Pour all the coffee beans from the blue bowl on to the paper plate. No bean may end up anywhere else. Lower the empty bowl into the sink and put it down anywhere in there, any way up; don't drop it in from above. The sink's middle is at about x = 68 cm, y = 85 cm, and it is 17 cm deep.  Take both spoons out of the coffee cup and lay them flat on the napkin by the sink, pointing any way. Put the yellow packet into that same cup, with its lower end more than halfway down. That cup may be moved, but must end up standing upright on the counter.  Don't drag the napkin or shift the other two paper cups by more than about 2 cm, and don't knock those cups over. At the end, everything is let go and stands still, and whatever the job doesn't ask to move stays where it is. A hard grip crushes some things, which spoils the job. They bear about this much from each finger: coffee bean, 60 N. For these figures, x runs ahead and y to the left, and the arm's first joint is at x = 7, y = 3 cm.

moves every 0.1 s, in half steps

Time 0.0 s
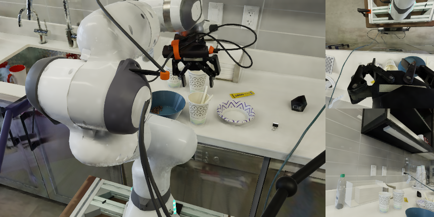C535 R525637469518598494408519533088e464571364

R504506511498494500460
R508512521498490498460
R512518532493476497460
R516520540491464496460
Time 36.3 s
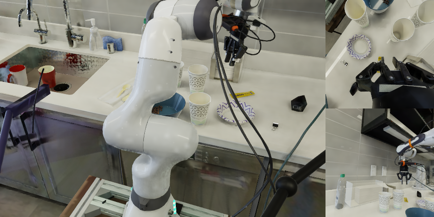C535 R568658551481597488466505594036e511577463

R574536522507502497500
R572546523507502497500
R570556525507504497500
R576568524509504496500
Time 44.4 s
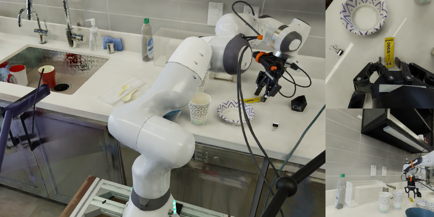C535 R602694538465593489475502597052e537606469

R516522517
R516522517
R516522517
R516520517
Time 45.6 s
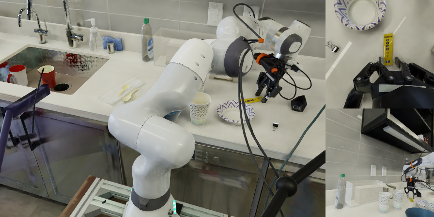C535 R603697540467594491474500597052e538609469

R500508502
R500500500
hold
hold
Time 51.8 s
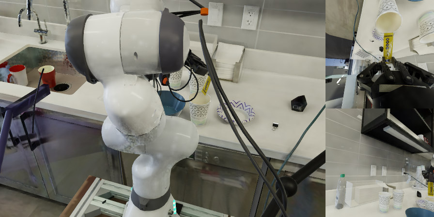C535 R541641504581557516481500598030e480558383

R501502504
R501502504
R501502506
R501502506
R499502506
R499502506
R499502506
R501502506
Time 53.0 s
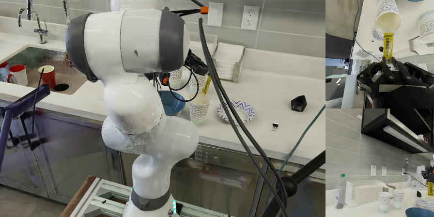C535 R541641505581557516481501598030e480558384

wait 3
R496512499
R493526497
R487548496
R480570494
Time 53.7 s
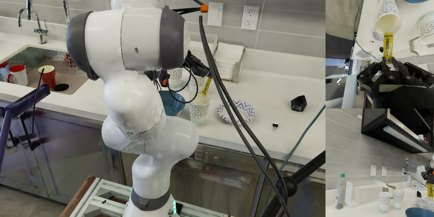C535 R540644505581557515481501598030e480557386

R476584492
R476590492
R482566493
R485560495
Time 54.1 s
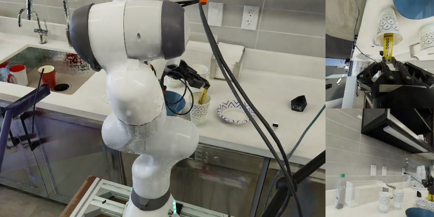C535 R537655504581557515481501598030e481555392

R485554495
R485552495
R489542494
R489536496
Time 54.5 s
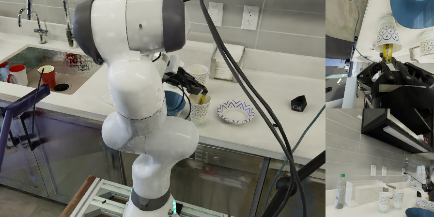C535 R536661504581557515481501598030e481554397

R491532496
R491530496
R491530494
R491528494
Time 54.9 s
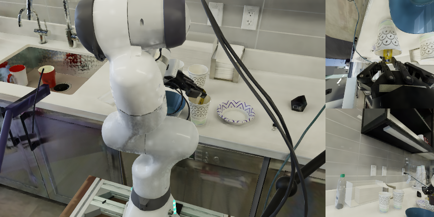C535 R535665504581557515481501598030e482554400

R491528494
R491526494
R493522493
R493516495
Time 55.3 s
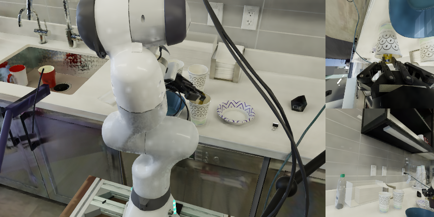C535 R534667503581557515481501598030e482554402

R495512495
R495508495
R497506494
R497506496
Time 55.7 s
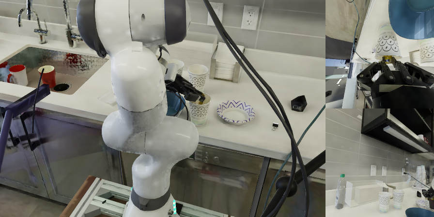C535 R534668503581557515481501598030e482554403

R497504494
R497502494
R499500496
hold
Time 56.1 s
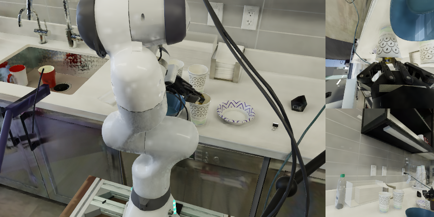C535 R534669503581557515481501598030e482554402

R500496500
R500496500
R500496500
hold
hold
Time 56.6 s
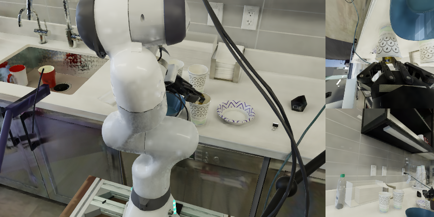C535 R534669503581557516481500598030e482554402

hold
hold
hold
hold
R500500500500500502514
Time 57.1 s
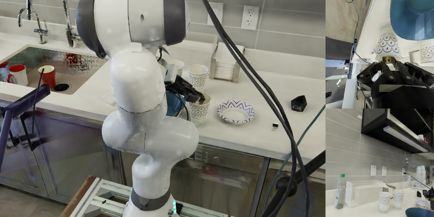C535 R534669503581557516481500598030e482554402

R500498500500500502511
R506482501500502500511
R510464500498502500505
R509432515496504511500
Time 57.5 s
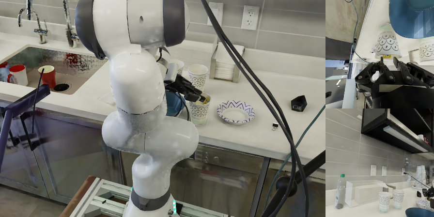C535 R534667503580557516481500598041e481554400

R506404529492508520500
R484412552488512533500
R464434566485514538500
R460468555484512532500
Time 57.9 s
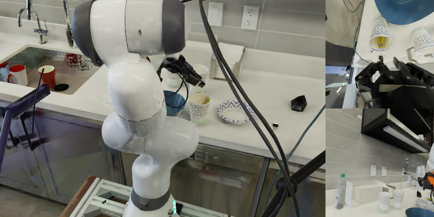C535 R533653510572568512485499599041e481555396

R448500559478514535500
R441524562475516539500
R453528552478514533500
R450530559474516534500
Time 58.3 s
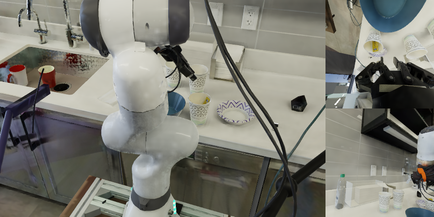C535 R526653516562578505490502599041e484553402

R444534560473518538500
R435536563470520545500
R430536571468520547500
R430538571466520547500
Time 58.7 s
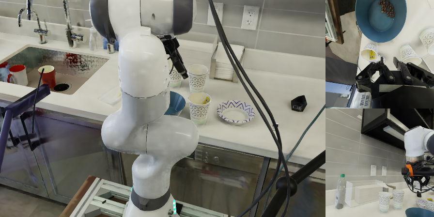C535 R518656524544590492498510599041e486553417

R430540569464520548500
R429544567462522546500
R429544565462522546500
R430550560462520546500
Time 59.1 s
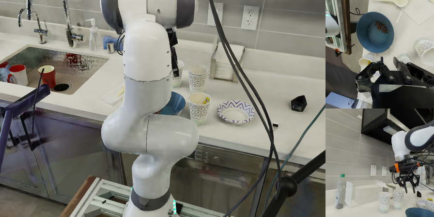C535 R509660532522595477505523597041e489556434

R431552554464520546500
R447544541470514534500
R458546524476510525500
R465546511479506518500
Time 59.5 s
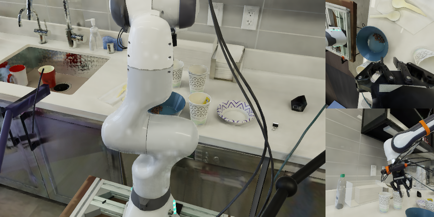C535 R504666537506594466508533594041e491562447

R467544500483504516500
R469540496485504515500
R472534493486504513500
R475530495488502512500
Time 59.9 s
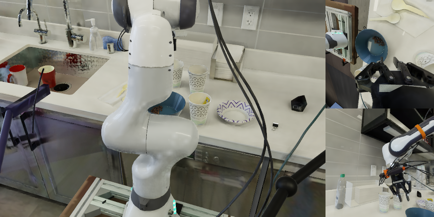C535 R502670537502593463508537593041e492563451

R475528495488502512500
R475528495488502512500
R475530497488502511500
R477526496490502510500
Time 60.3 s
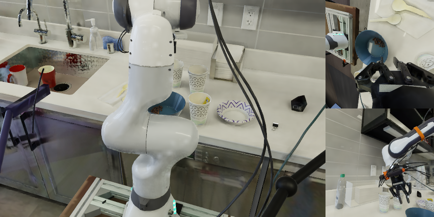C535 R501673537500592461508539592041e492564452

R477522498489502508500
R480516500491502508500
R480512500491502508500
R480512500493502507500
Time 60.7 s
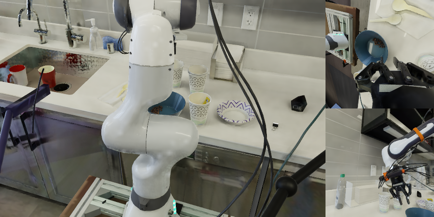C535 R501674537499592461508539592041e492565453

R480512500493502507500
R484510499493500505500
R490508500494500503500
R494504501
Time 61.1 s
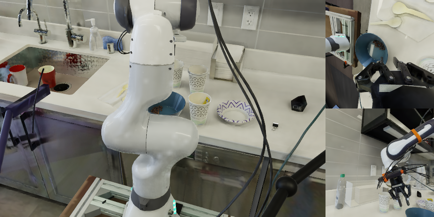C535 R499675536496591458507542591041e492566455

hold
hold
R500496498
R500496498
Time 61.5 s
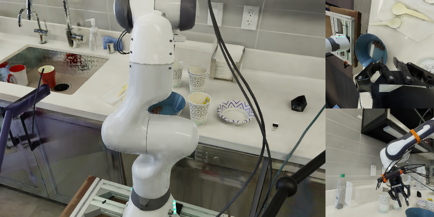C535 R498675537497591458507542590041e492566455

R501498496
R501498496
R501498496
R499498496
R499498496
R499498496
R499498496
R499498496
R499498496
R499500496
R499500496
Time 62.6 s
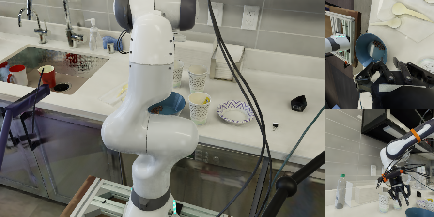C535 R499675537497591458507542590041e492566455

hold
hold
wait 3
R500510498
R499518494
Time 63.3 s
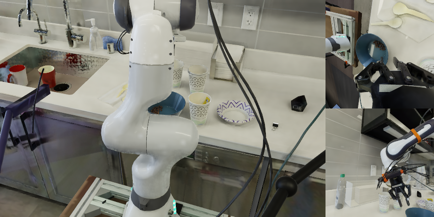C535 R498675536497590457507543590041e492566455

R498530490
R498538490
R498538490
R499530494
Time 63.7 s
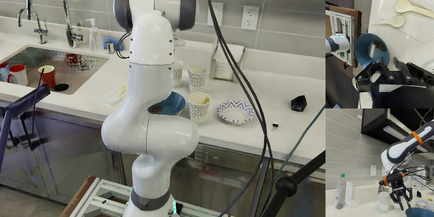C535 R498680534496590457507543590041e492566455

R499524496
R500522500
R500522500
R500522500
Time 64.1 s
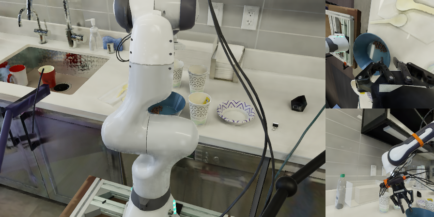C535 R498682532496590457507543590041e492566455

R500522498
R500522500
R500516502
R501512504
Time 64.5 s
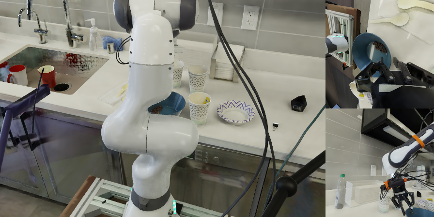C535 R498684531496590457507543590041e492566455

R501508506
R502506508
R502506508
R502506508
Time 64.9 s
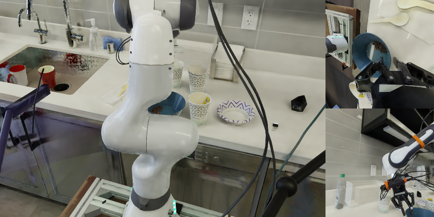C535 R498685531496590457507543590041e492566455

R501504506
R501504504
R503502504
R502502502
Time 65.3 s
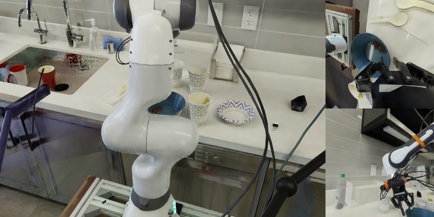C535 R498685532497591458507542590041e492566455

hold
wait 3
R500502502498500500460
R500502502498500500460
R500502502498500500462
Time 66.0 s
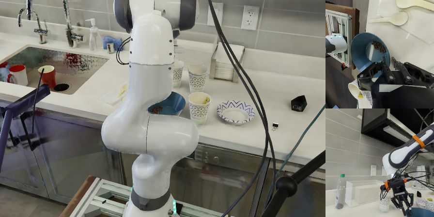C535 R498685532497591458507542590024e492566455

R500500502498500500472
R498500502500500500481
R498498502500500500490
R499498504500500500495
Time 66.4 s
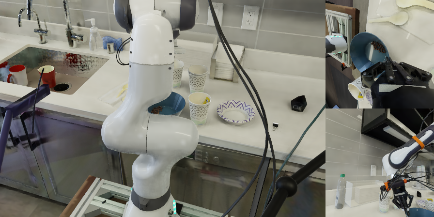C535 R498686532496591458507542590005e492566455

R499496504500500500495
R500496502500500500495
R500498502
hold
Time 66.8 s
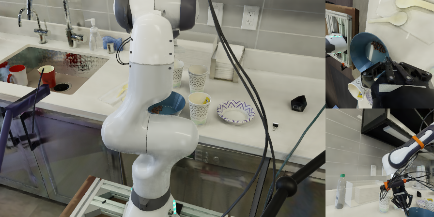C535 R498686532497591458507542590005e492566455

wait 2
R500480498
R500460498
R485416505
R471380510500496500495
R487350505500492500495
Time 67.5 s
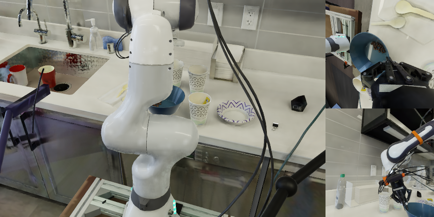C535 R497676534497590457506543590005e492565454

R507338495502488500495
R550346482504484501495
R586362471506480501495
R606398478506478501495
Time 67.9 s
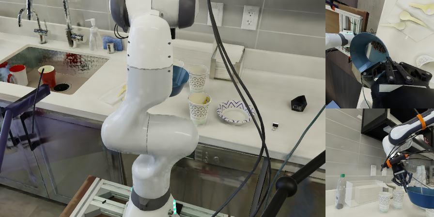C535 R502654534499591459500541591005e491562447

R610428487506478499495
R605450496506478499495
R577470499504482497495
R575482510506480499495
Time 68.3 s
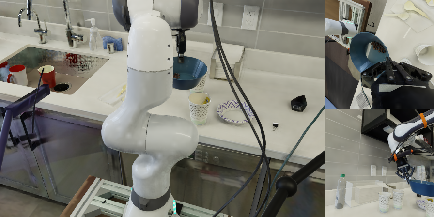C535 R515646534501593462492538592005e493560444

R579488521510478498495
R594492531512474498495
R581496531512480498495
R583504539516478497495
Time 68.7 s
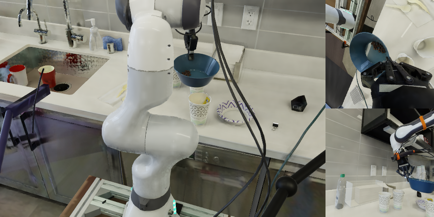C535 R526645537504594467483533593005e495560444

R584510547520474496495
R591514552524472495495
R572510537518478497495
R574514537520476496495
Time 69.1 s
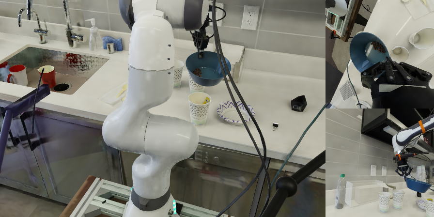C535 R536646543507597478474523594005e497561445

R577516540526474495495
R570516537526474495495
R572522535530474496495
R567524530532474496495
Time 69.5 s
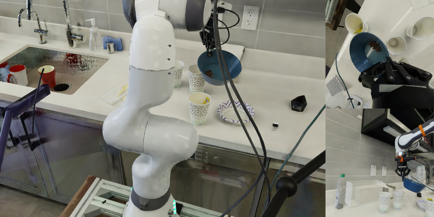C535 R547648550510599491464512592005e499561445

R556522526530478498495
R536528509526482499495
R520530498520486498495
R508530490516488499495
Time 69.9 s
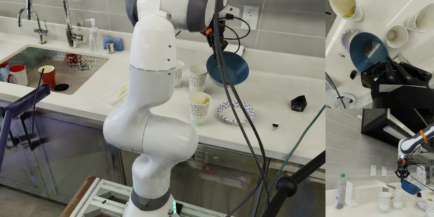C535 R554652554512599503457503590005e500561444

R501526485514490499495
R499520484512492500495
R501516484512492500495
R501514484510494500495
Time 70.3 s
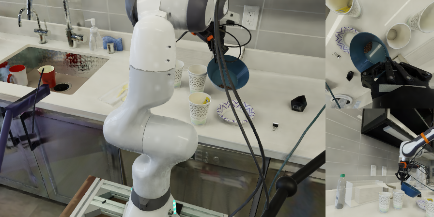C535 R554657554512599507455499589005e500561443

R501512484510494500495
R501512485510494500495
R499506486510494498495
R499502486508494498495
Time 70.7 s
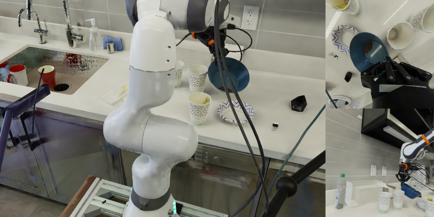C535 R555659554512599510454496589005e500561442

R497496484506496499495
R497494484504496499495
R497492486504496499495
R497494486
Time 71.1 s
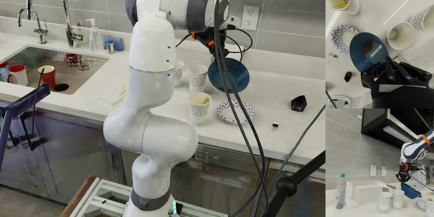C535 R555660554512599511453496588005e500560442

R498494488
R496496491
R495498495
R496500501
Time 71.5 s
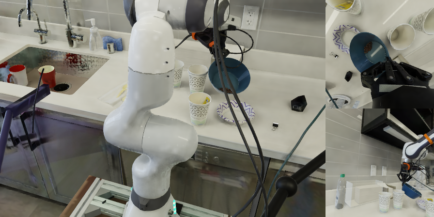C535 R555659552512598513452495588005e499559439

R496502503
R499502504
R501502504
R503502504
R503502504
R503502504
R503502504
R503502504
R503502504
R503502504
R503502504
R503502504
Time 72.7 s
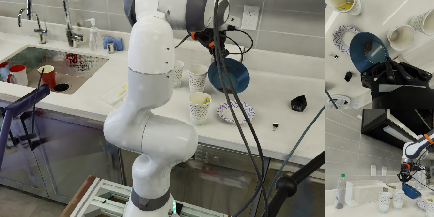C535 R555659552512598513452495588005e499559439

R501500506
R501500504
R501498504
hold
